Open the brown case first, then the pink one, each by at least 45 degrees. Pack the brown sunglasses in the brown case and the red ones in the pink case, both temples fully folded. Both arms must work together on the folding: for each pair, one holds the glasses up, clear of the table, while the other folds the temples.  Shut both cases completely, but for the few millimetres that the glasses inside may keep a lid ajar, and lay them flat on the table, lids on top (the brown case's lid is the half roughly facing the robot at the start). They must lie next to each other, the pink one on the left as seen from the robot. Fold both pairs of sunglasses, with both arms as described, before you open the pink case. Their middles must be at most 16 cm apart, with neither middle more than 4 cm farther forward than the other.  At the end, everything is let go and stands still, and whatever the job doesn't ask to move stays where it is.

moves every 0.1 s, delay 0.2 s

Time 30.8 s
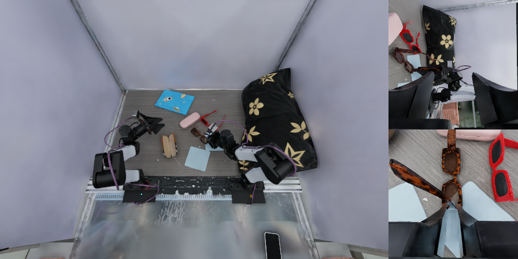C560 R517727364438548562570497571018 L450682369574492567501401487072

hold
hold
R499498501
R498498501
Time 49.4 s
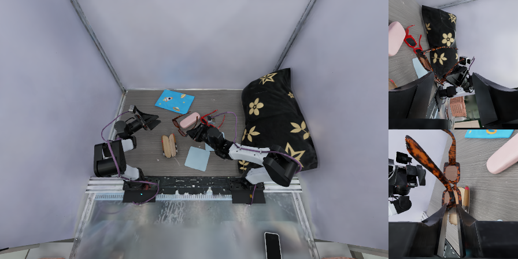C560 R487693361433522571554580526017 L444680373579491561505402479072

R482468510495487543490
R485475508496489535490
R487479507498491528490
R491473502502493521490
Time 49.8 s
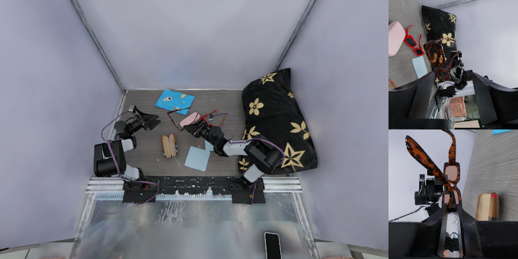C560 R482691367424503565519597518017 L444680373579491561505402479072

R493469500505495516490
R495469500506496512490
R496472500506497509490
R495477501506497507490
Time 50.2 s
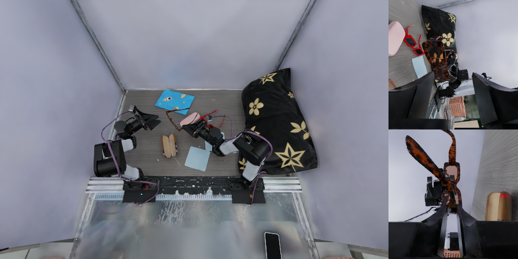C560 R481692368422497563505599512017 L444680373579491561504402479072

R496479501505498506490
R496482501505498505490
R498490500503499503490
hold
